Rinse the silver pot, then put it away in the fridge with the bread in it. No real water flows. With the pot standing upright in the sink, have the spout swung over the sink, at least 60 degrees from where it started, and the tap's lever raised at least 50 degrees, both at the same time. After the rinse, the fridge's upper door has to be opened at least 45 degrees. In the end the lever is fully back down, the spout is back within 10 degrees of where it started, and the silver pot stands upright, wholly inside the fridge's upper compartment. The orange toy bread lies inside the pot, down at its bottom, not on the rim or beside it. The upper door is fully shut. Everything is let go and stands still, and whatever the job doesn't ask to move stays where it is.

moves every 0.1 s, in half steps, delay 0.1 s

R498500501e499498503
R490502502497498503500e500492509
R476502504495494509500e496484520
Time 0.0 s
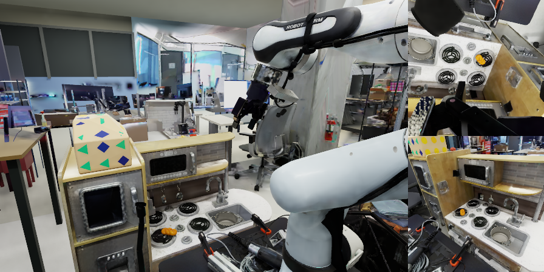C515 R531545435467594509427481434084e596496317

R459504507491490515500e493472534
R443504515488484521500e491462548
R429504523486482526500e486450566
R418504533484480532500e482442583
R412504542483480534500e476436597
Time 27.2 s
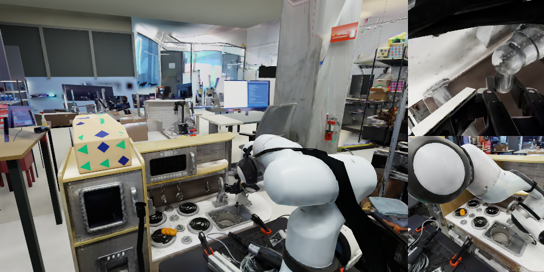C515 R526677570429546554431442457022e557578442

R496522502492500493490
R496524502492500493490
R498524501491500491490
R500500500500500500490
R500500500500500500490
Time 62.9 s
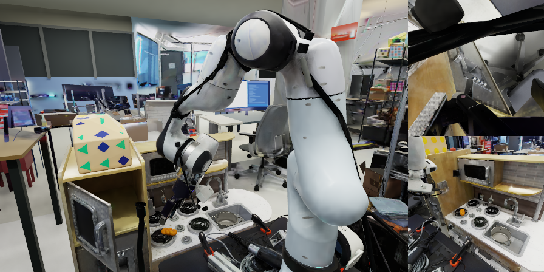C515 R464627425455588487474473407068e535480378

R558488579512516477500
R543488562510512482500
R541492562510510484500
R541498571511510482500
R543502580513510481500
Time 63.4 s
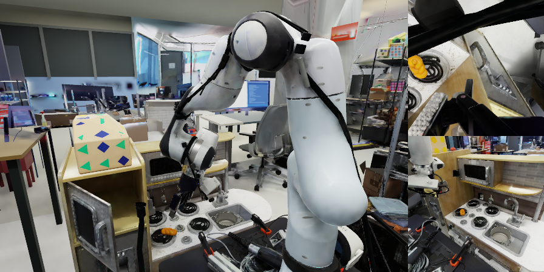C515 R473627436465593493465480409068e535481379

R541512591513510481500
R536520598514508483500
R529524592514504483500
R519536595513500485500
R511544596515496489500
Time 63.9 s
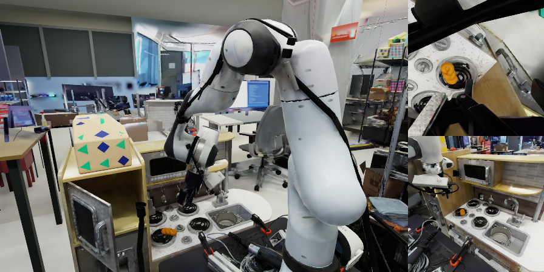C515 R479630448472596499459487410068e531483382

R506544585514494492500
R492554580512488497500
R480562577511484504500
R474564573510482507500
R468570574510480508500
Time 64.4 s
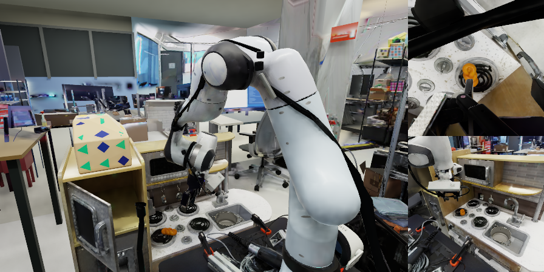C515 R480640462474596503463493407068e520492389

R462574572511476510500
R459574569510476513500
R464558556509480511500
R468550552509482509500
R470542546509482509500
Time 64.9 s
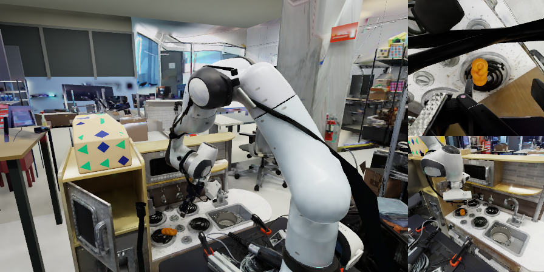C515 R476653471467594503474494404068e513503399

R471534542508484507500
R473530537508486507500
R477524532507488506500
R479520527507490506500
R483514525507490506500
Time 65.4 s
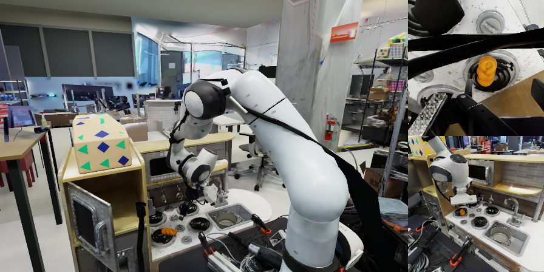C515 R473659476464593502480495402068e510510404

R484512523507492506500
R486512522506492504500
R486512522506492504500
R487508519506492504500
R490502516505494502500
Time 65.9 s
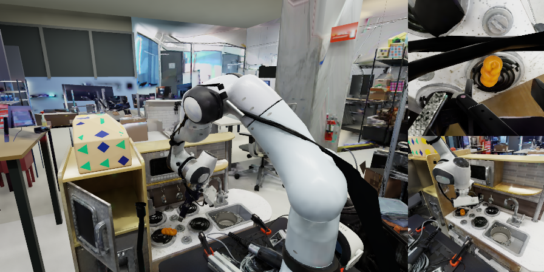C515 R472662478462592502483496402068e509513406

R492498512505496502500
R492496510505496502500
R493494508503496503500
R493494508
R494496507
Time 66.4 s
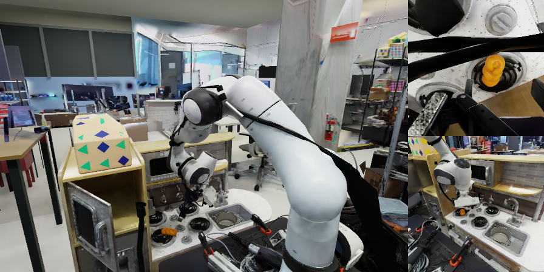C515 R471662479461592503484496401068e509514407

R498498505
hold
hold
hold
hold
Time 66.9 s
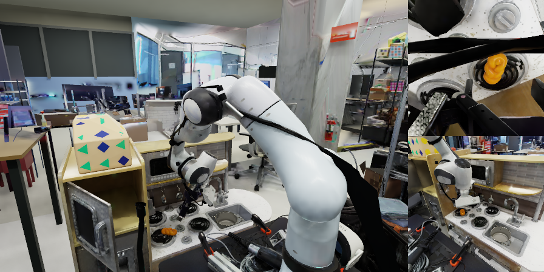C515 R471662479460592503486497401068e509515407

hold
R480522500500502500500
R461546500500504500500
R463546501
R457560502501504497500
R455568507502508495500
R465552509502508495500
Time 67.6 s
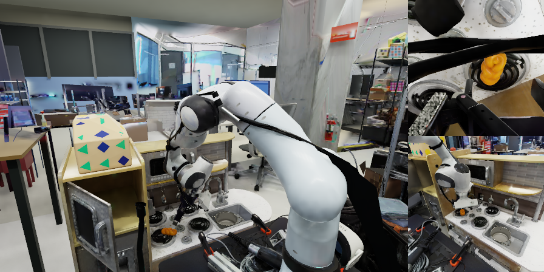C515 R463669478459591502485496401068e506520408

R467552510504508494500
R470552511504508494500
R472550511502508495500
R474550510502508495500
R478550510502506495500
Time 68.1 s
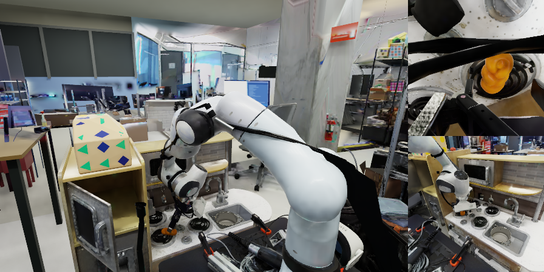C515 R457678479459591503484495401068e502529409

R481548511504506494500
R487534510504506494500
R493522508504506494500
R496510506503506497500
R498502505503506497500
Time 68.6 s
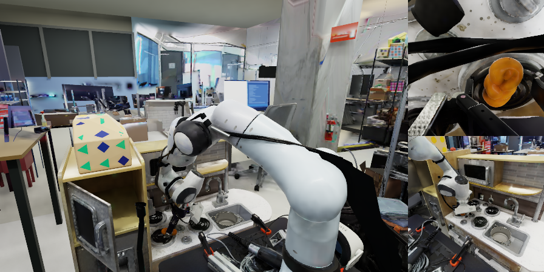C515 R455685479459591503484496401068e500536410

R500500504503506497486
R502500504502506495486
R503500501502504495477
R501500497500502496486
R501502497501500497460
